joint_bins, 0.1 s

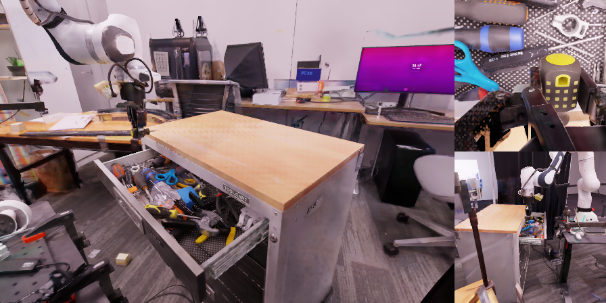R joints 7 14 21 -126 -5 137 38, 480 252 36, -3 0 -100, 11 99 -1, 29. Camera 181 -481 280, 64 65 -40, 71 -71 -2

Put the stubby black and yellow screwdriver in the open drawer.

135 139 125 131 121 135 137 0
